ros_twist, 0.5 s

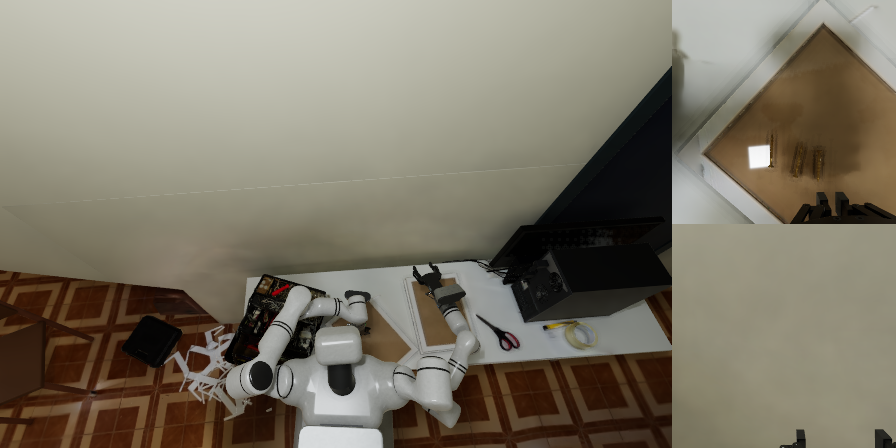R 433 -313 299, 93 28 -26, 28 -96 -4, 62. L 244 -67 71, 0 -4 -100, -15 -99 4, 12. Camera -128 -8 1490, 54 2 -84, 0 -100 -3

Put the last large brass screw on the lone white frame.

right_twist: {linear: {x: 0.000, y: 0.000, z: 0.000}, angular: {x: 0.00, y: 0.00, z: 0.00}}
right_gripper: {position: 0.062}
left_twist: {linear: {x: 0.001, y: -0.001, z: 0.087}, angular: {x: 0.08, y: 0.01, z: 0.00}}
left_gripper: {position: 0.012}
